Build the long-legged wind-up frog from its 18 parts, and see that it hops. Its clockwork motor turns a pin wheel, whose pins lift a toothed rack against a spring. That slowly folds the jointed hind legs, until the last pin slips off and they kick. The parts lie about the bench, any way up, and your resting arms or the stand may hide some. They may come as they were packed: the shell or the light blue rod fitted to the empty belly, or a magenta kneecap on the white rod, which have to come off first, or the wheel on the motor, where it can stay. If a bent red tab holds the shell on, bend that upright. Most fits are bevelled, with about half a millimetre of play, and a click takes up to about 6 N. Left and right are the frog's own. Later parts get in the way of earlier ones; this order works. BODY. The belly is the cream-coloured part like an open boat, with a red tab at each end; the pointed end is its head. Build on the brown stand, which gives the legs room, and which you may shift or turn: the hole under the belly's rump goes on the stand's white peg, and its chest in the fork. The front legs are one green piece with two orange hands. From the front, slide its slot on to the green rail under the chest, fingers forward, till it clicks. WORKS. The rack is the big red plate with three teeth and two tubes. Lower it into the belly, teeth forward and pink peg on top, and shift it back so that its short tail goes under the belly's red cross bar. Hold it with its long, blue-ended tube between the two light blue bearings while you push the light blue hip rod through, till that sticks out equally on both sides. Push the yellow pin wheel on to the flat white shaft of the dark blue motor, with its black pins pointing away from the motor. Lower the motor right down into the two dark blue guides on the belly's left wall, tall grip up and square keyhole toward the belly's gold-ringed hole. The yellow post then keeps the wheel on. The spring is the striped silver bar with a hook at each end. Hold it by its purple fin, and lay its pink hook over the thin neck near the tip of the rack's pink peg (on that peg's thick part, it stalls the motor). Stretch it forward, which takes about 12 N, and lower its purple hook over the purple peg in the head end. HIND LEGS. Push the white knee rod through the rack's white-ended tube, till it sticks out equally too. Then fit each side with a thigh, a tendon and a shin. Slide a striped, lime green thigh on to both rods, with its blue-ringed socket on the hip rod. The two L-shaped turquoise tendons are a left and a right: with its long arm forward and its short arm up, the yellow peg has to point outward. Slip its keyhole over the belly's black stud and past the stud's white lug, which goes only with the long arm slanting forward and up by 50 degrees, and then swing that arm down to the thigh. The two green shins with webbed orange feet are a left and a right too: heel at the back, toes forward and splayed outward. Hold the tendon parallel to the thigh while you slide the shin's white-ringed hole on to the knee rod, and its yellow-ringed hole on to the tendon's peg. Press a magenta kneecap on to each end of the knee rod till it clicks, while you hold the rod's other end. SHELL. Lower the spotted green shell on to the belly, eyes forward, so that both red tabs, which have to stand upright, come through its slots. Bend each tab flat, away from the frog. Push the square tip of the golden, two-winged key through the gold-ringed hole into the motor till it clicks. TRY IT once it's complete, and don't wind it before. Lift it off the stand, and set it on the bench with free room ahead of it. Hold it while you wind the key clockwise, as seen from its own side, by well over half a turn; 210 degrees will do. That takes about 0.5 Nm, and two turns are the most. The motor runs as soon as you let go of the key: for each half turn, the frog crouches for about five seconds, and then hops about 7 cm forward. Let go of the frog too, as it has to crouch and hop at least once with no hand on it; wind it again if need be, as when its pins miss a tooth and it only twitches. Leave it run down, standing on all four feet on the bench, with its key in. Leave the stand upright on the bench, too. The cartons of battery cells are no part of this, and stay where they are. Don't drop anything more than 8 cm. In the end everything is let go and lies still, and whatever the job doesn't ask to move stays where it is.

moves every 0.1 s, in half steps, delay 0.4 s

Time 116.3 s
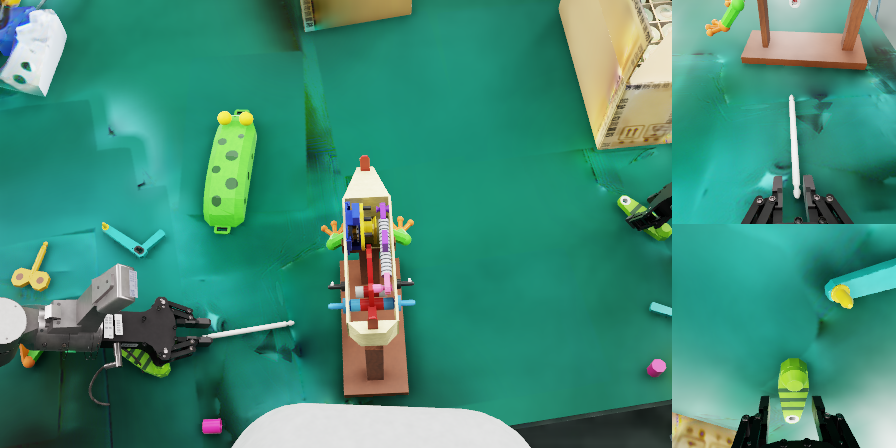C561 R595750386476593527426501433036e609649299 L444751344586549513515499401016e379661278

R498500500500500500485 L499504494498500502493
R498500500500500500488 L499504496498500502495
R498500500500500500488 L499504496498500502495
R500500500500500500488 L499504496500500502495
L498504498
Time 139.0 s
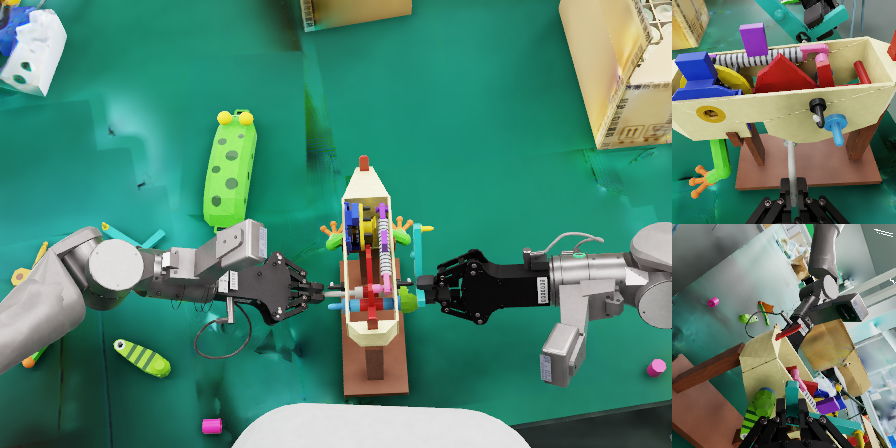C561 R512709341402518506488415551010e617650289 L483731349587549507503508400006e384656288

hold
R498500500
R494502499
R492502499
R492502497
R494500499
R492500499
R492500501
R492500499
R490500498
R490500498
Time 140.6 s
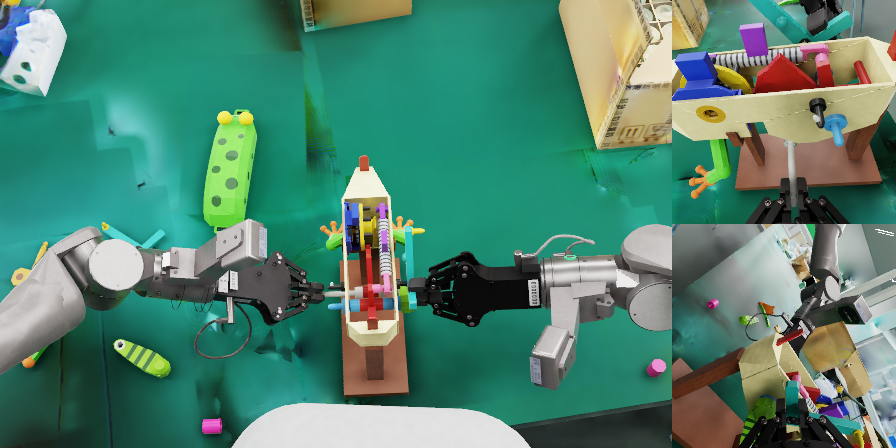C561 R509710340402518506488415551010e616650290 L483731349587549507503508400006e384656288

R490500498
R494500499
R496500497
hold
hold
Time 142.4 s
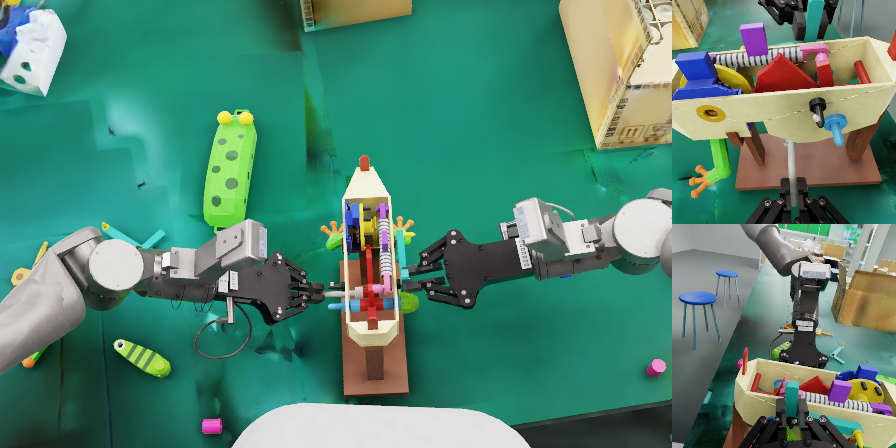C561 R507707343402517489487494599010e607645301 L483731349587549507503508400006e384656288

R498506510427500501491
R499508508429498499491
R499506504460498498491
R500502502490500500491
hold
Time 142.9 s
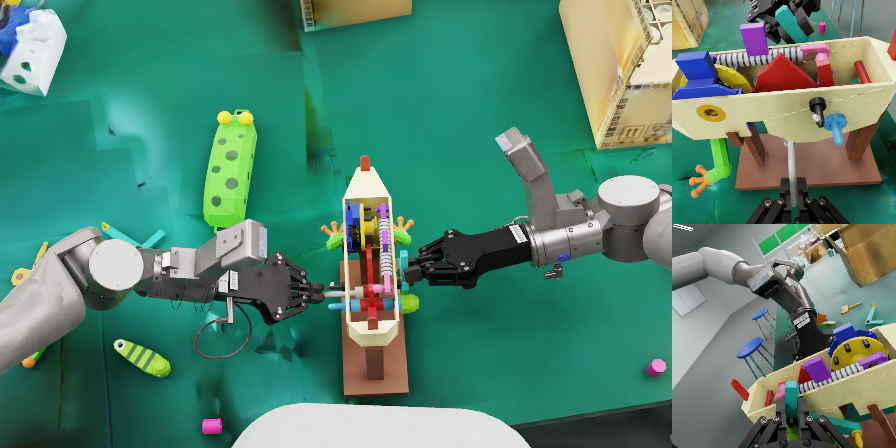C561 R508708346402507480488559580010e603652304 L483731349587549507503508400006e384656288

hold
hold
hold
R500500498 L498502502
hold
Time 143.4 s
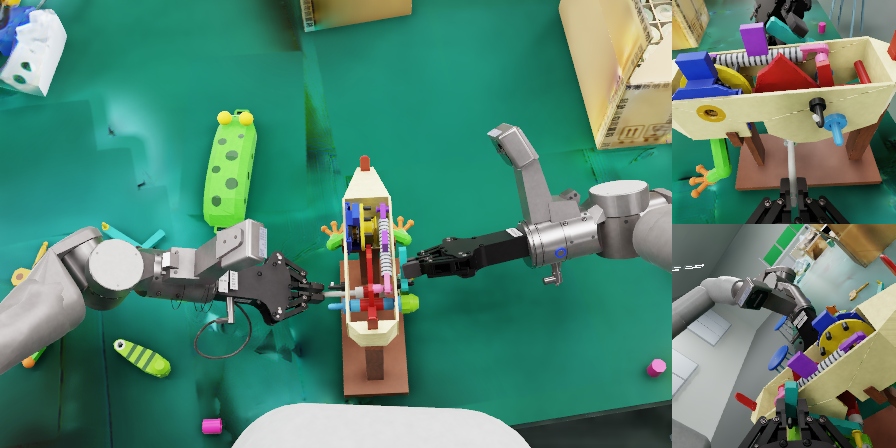C561 R507709347402502478487576563010e600654307 L483731349587549507503508400006e384656288

hold
hold
R500500498502500500514
R500500498502500500510
R500500498500500500507
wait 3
R527500508500506498500
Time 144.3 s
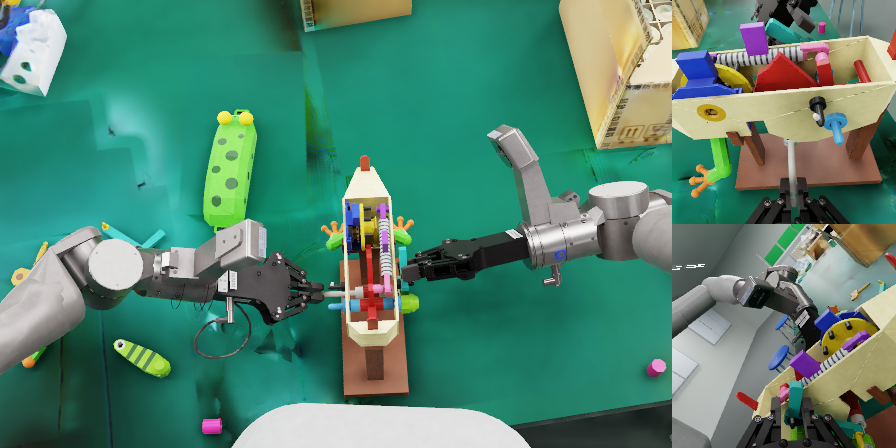C561 R507709346402501478487576564020e600654306 L483731349587549507503508400006e384656288

R554500514498512498500
R582508517500512488500e549492459
R595516513501508478500e549486455
R605518516502508472500
R609524513503504466500
R613528513504504462507
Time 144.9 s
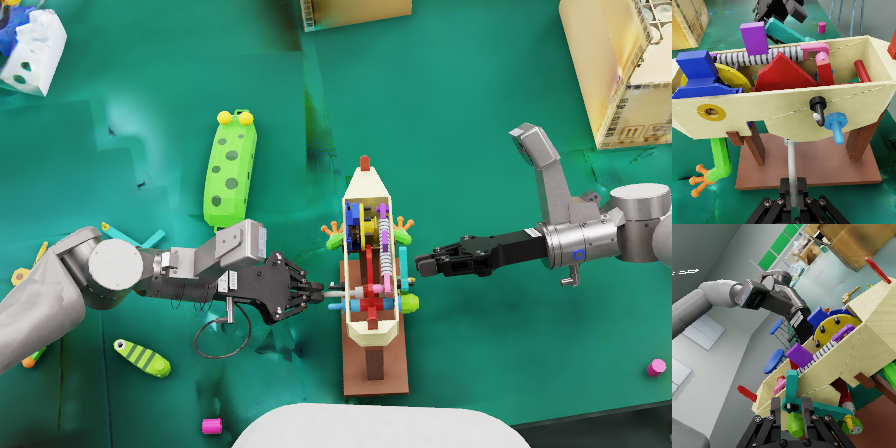C561 R517710348402506483493577564020e605652302 L483731349587549507503508400006e384656288

R615526516502504462507
R615528516502504464507
R615528516504502464500e518488476
R615528514504502462505e518492476
R611524515504504464500
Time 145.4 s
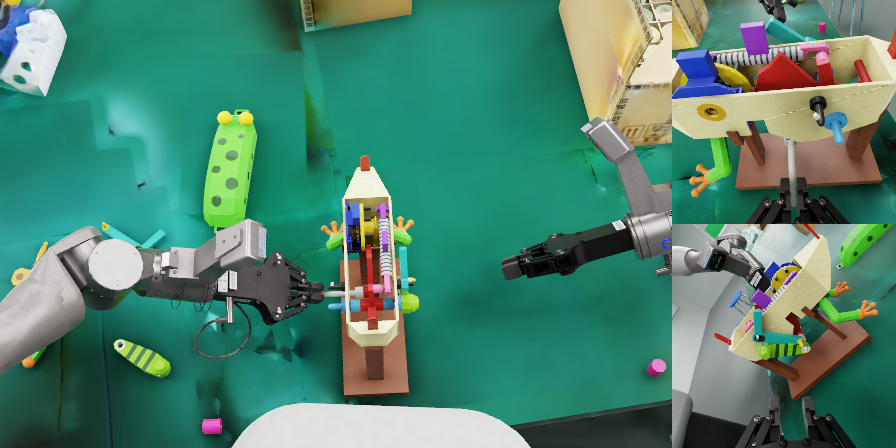C561 R544717350408536486519574565025e614647294 L483731349587549507503508400006e384656288

R611524513504504464505
R613528513502504462500
R613528513502502462505
R613528513502502462500
R614528512502502464500e500504500
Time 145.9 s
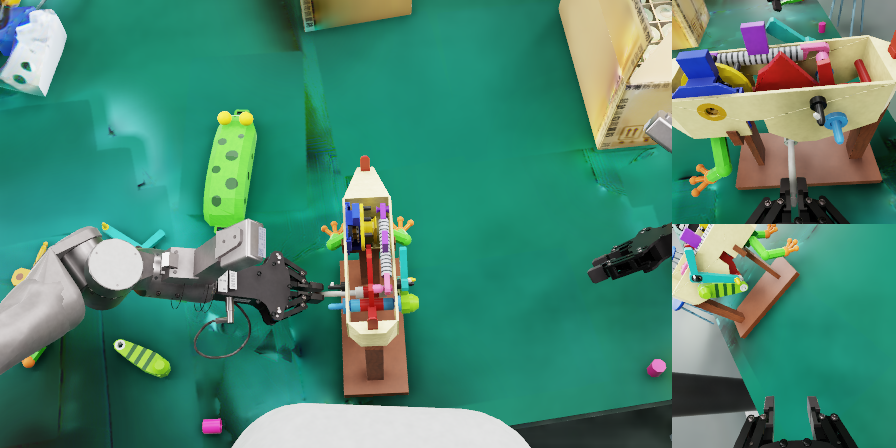C561 R573726352425565488543562566032e617643290 L483731349587549507503508400006e384656288

R614528512502502464500e500510500
R609528513504504464500
R612530511504504462500
R612530509502502462500
R612530509502500464500
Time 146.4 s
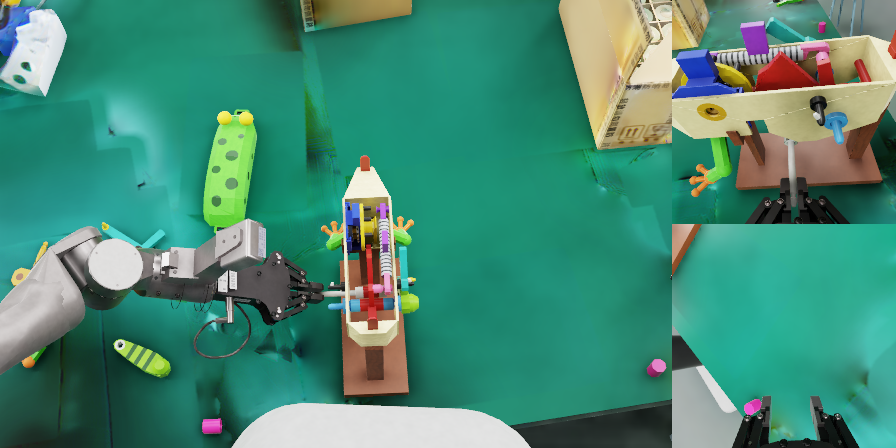C561 R600733354448585489560545566037e616641291 L483731349587549507503508400006e384656288

R612530507500500464500
R612532507500502462500
R566520504500502476500e493522507
R518508499499500494500e500514498
R495500503
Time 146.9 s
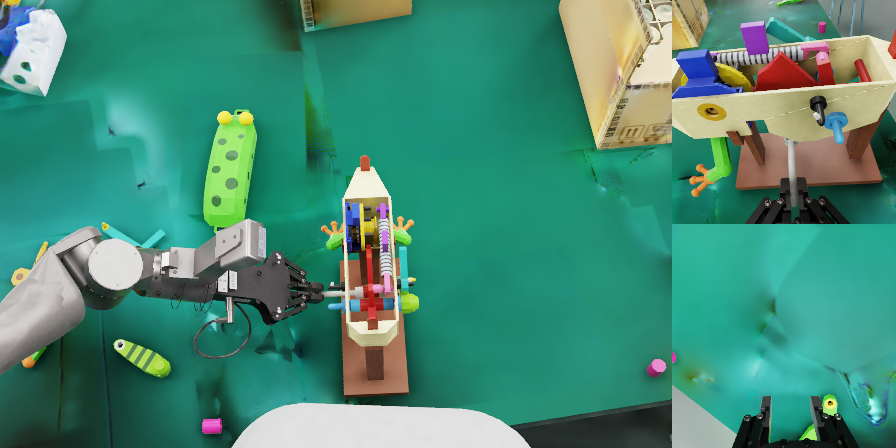C561 R632741357482598492573519565037e615643293 L483731349587549507503508400006e384656288

hold
hold
hold
hold
hold
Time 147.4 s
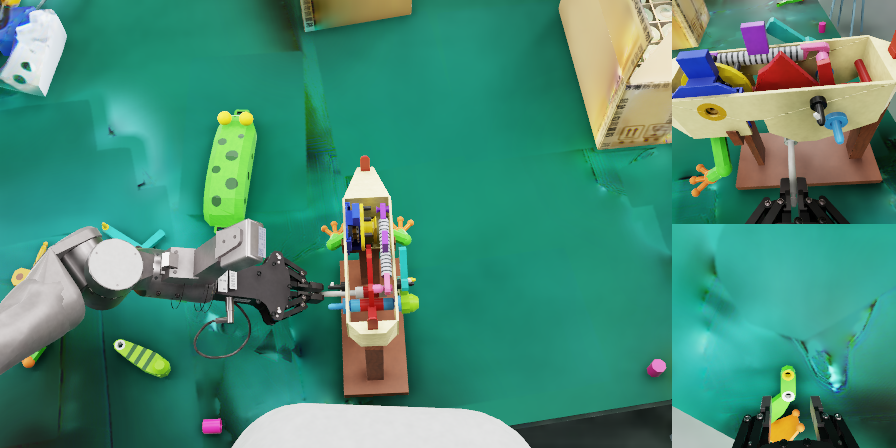C561 R640744357492599492575511565037e613647295 L483731349587549507503508400006e384656288

R494520499504496501495
R491540495506494501495
R492546489502496500491
R497540491500498500493
R499522496
R500508498
R500502500500500500480
R500500500500500500481
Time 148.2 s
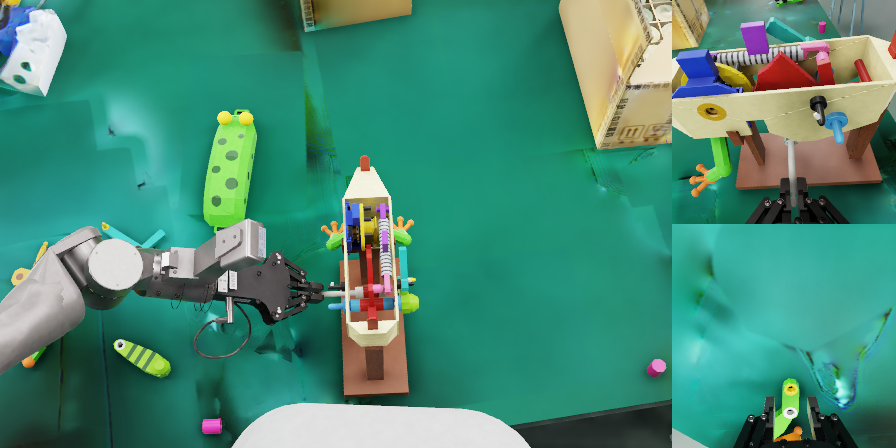C561 R639750357492600495573509567029e614648294 L483731349587549507503508400006e384656288

R500500500500500500489
R500500500500500500492
R500500500500500500492
R500500500500500500492
hold
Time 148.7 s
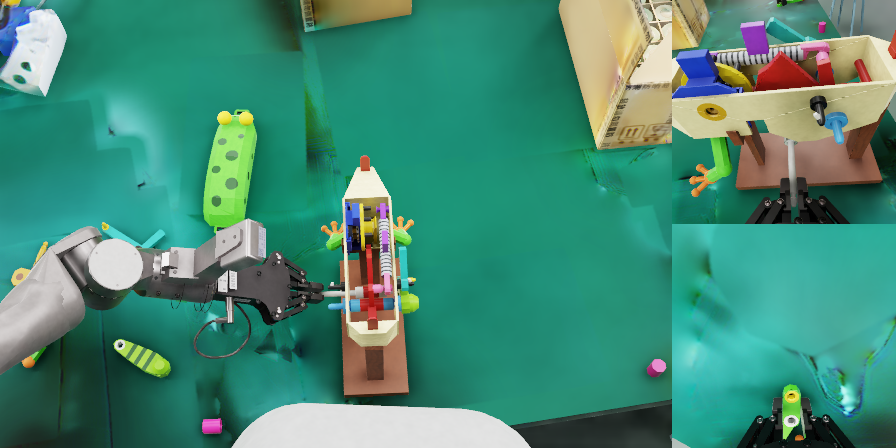C561 R639752356492600495573510568016e613650294 L483731349587549507503508400006e384656288

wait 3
R498470502
R496440501
R459438502506500515490
R421454498508500530490
R396472494508498538490
R389480495508496540490
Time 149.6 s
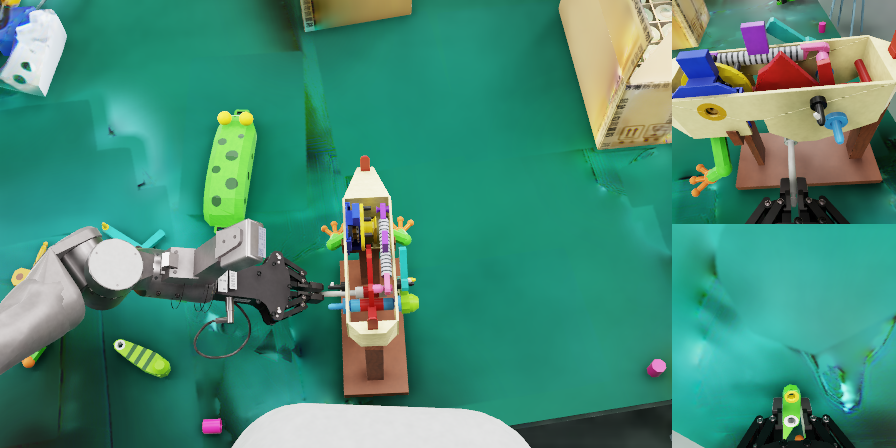C561 R638747356492600494573510568016e615648292 L483731349587549507503508400006e384656288

R386486492508496542490
R386488492508496542490
R386490488508496542490
R386490488508496540490
R388492489506496539490
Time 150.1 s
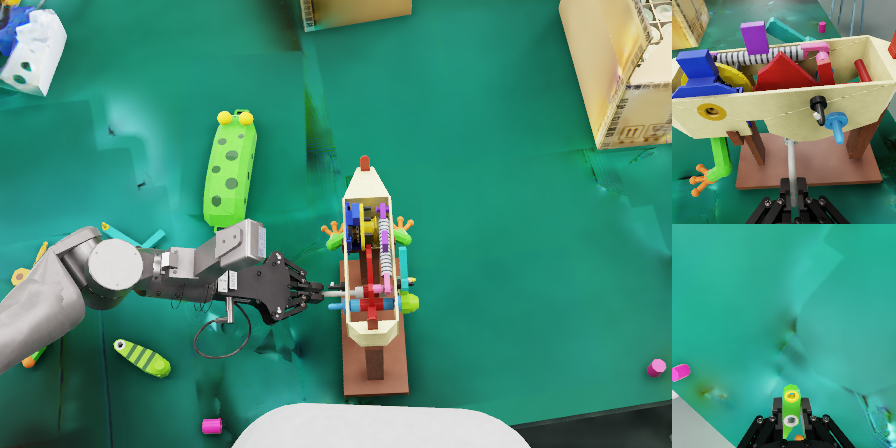C561 R613739356461592501566527570016e620644285 L483731349587549507503508400006e384656288

R386490488506496539490
R386492488506496539490
R384492488506496541490
R386494488506496539490
R385494486506496539490
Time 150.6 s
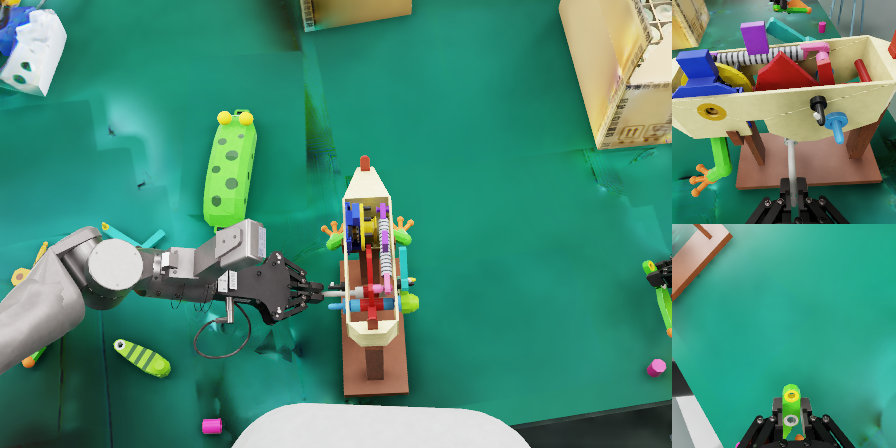C561 R583736355430571506550543575016e621648282 L483731349587549507503508400006e384656288

R383492486506494539490
R385494486506494539490
R383492486506494541490
R385494486506496541490
R387496487506496539490
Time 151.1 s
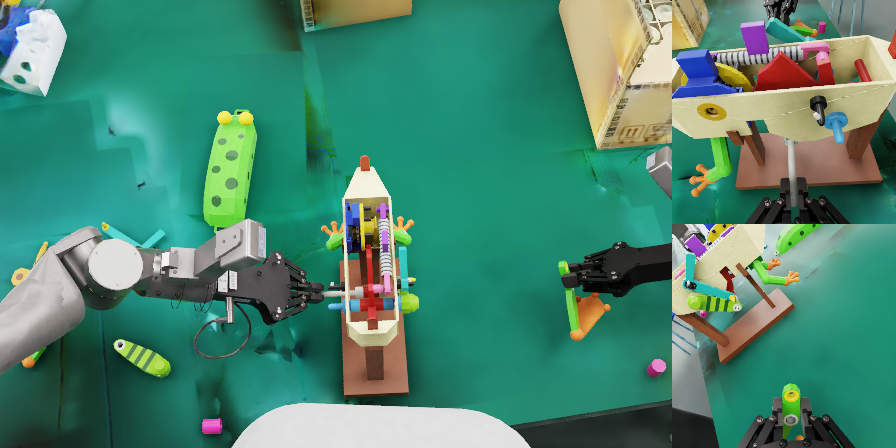C561 R557732354410544508532552579016e619654284 L483731349587549507503508400006e384656288

R387496487506494537490
R406500490503490523490
R424504492499486508490
R464500500500490502490
R486498502
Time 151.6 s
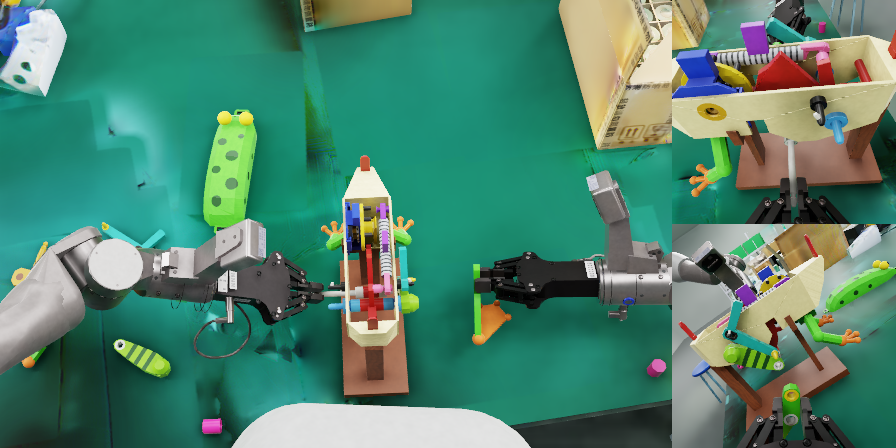C561 R528728352401508506510553584016e611666292 L483731349587549507503508400006e384656288

hold
hold
hold
hold
hold
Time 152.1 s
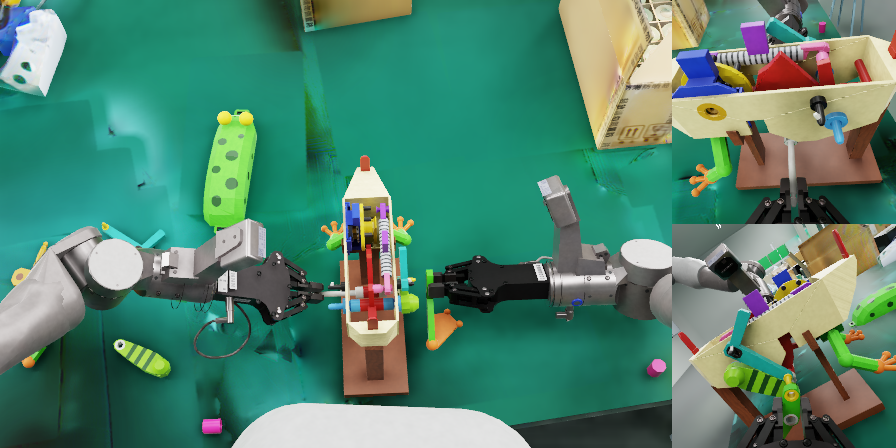C561 R516728351400501499500553585016e603672297 L483731349587549507503508400006e384656288

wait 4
R490502498501496504490
R481504495503494509490
R483506495501496506490
R494506497
hold
hold
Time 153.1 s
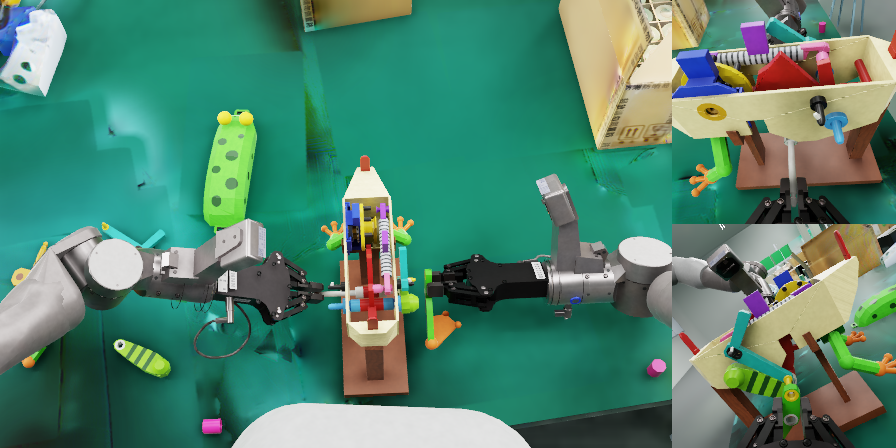C561 R515728351400499497497553585016e602673298 L483731349587549507503508400006e384656288

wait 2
R498500500
R494500499
R492500499
R492500497502500502490
R494500497
R494500499
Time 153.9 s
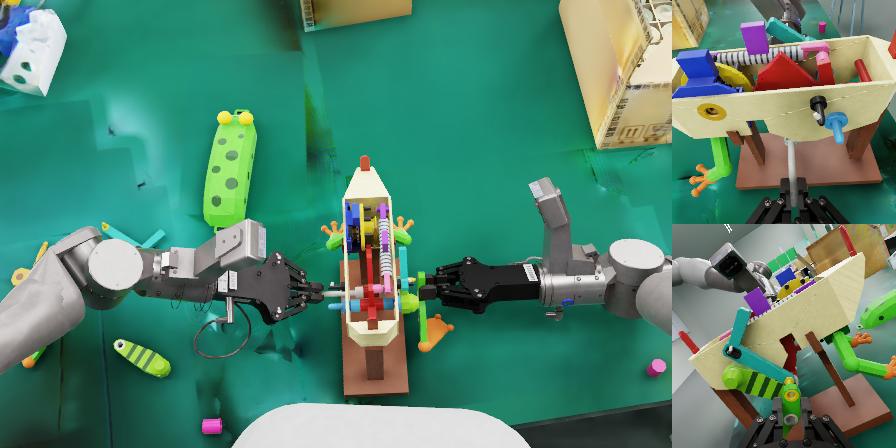C561 R513729350400497496495552585016e599675298 L483731349587549507503508400006e384656288

R494500501
R494500501
R494498499
R494498499
hold
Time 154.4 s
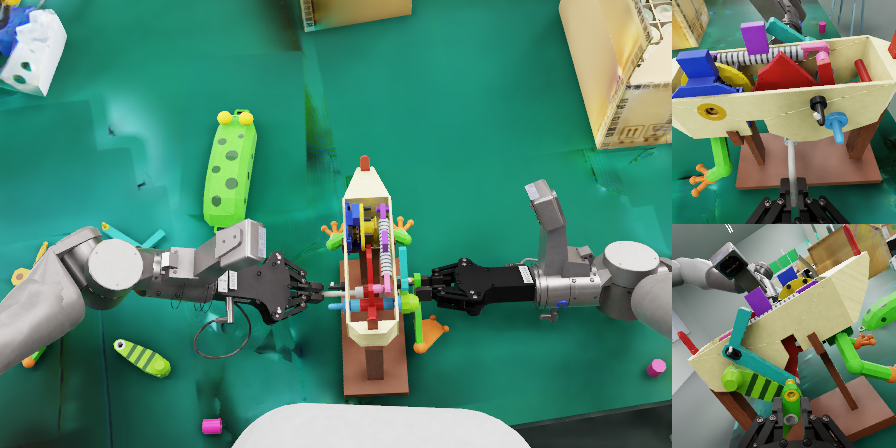C561 R512729350400496496495552585016e599675299 L483731349587549507503508400006e384656288

hold
hold
hold
hold
hold
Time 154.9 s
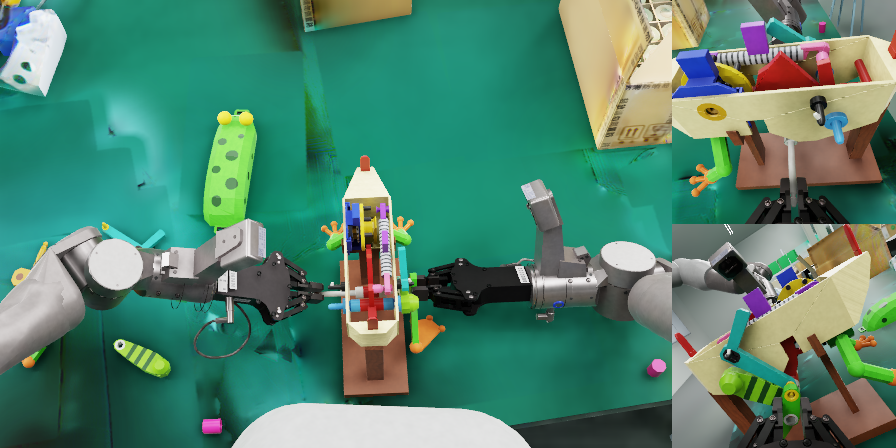C561 R511729350400496496495552585016e598676299 L483731349587549507503508400006e384656288

hold
hold
R499496508500498500490
R500490516500496502490
R500492514
R499496508
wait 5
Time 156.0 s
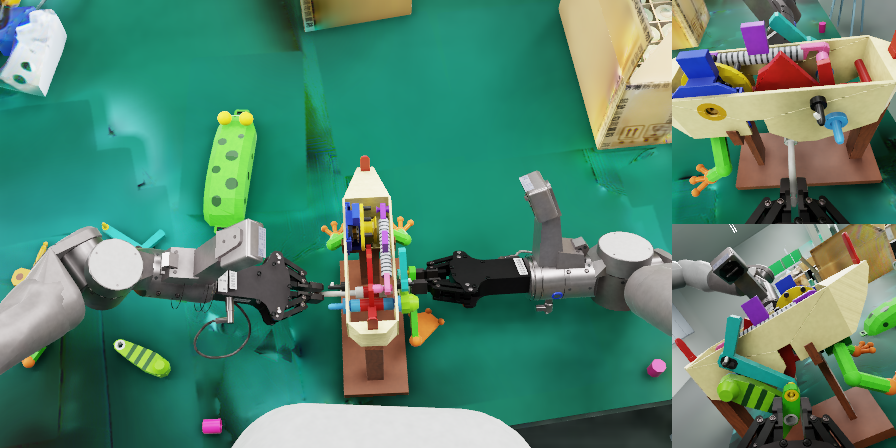C561 R511728352400495494493552585016e597676300 L483731349587549507503508400006e384656288

L502500498
L506500499
L508500499
L510500500
L510500500
L510500500
L510500500
L508500499
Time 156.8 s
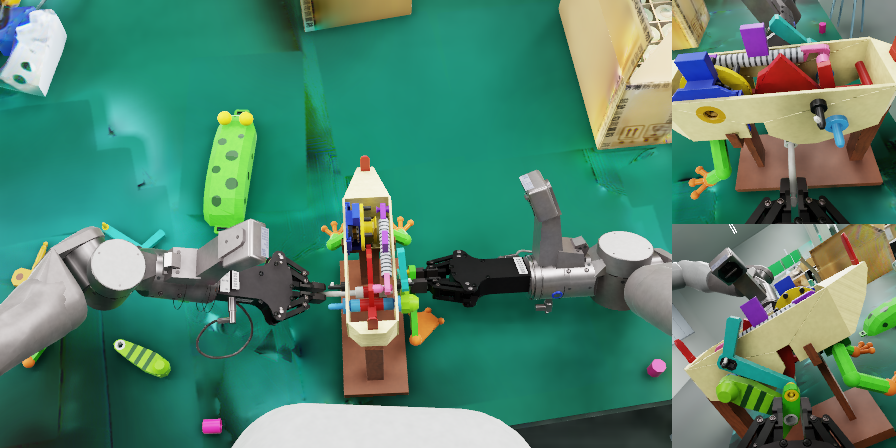C561 R511728352400495495493552585016e596676300 L484731349587549507503508400006e384656288

L508500499
L510500500
L510500500
L510500500
L506500499
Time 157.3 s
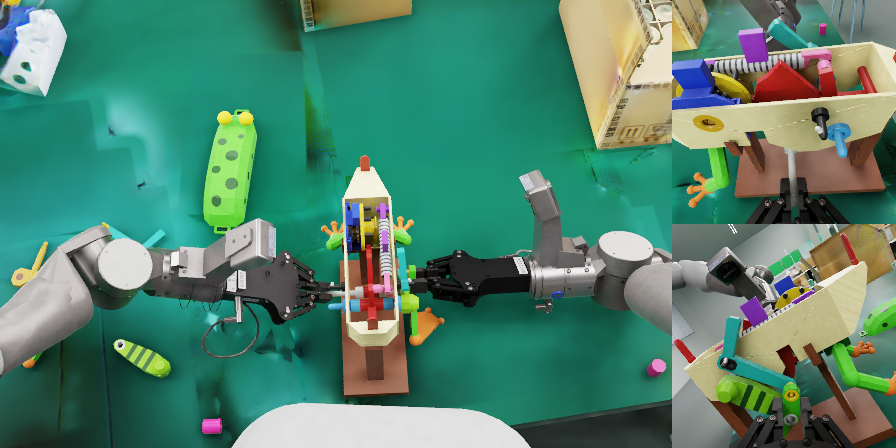C561 R511728352400495495493552585016e596676300 L486731349587549507503508400006e385656289

hold
hold
hold
R498500500 L512500500
R494500501 L520500499
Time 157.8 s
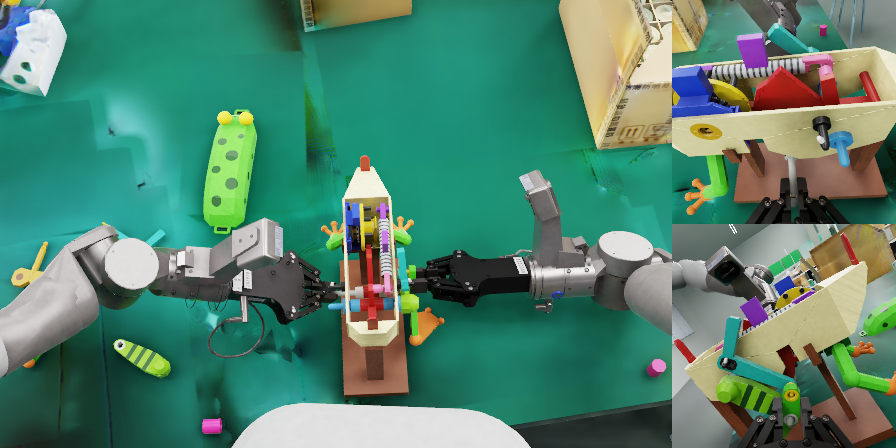C561 R511728352400495495493552585016e596676300 L487731350587549507503508400006e385657290

R494500501 L526500500
L526500500
L516500498
L506500499
hold
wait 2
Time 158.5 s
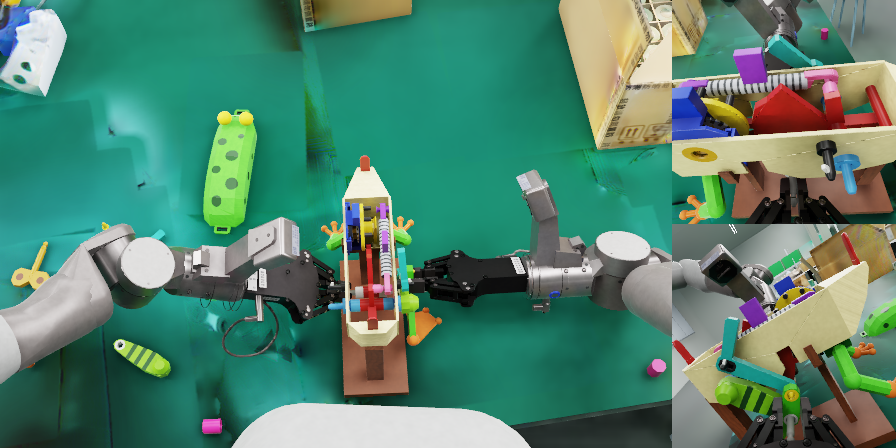C561 R510728352400495494493552585016e596676300 L492731350587549507503508400006e387657292

hold
hold
hold
R500500500498500500514
R500500500498500500512
R500500500500500500509
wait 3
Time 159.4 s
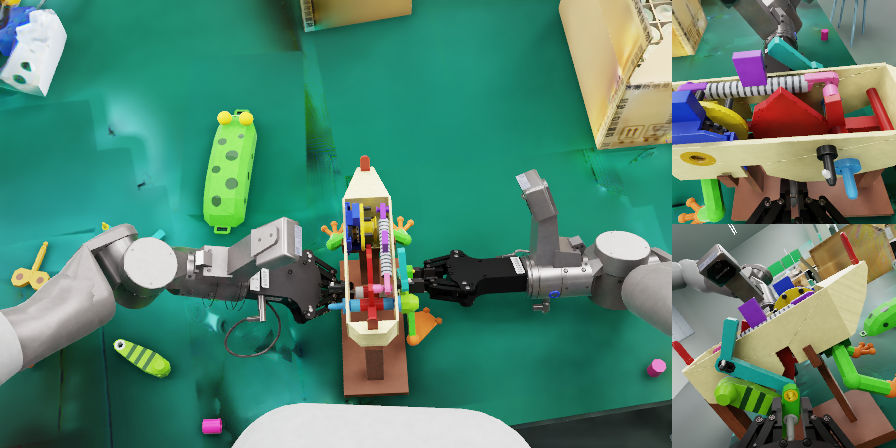C561 R510728352400496495493552585026e596676300 L493731350587549507503508400006e387657292

hold
R526502500500504498500
R552504502499508496500
R575510497501504480500
R581514488505498466500
R588510481510492451500
R589514473511486439500
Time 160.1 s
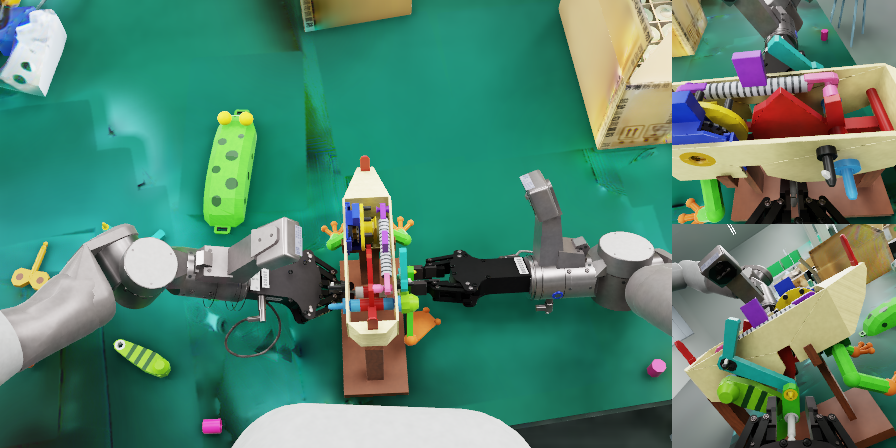C561 R512728352400496496494552585027e598674299 L493731350587549507503508400006e387657292

R589508473514484437506
R587506475514484437506e547428457
R587506475514484437507
R585504477516484438500
R583506472516482438505
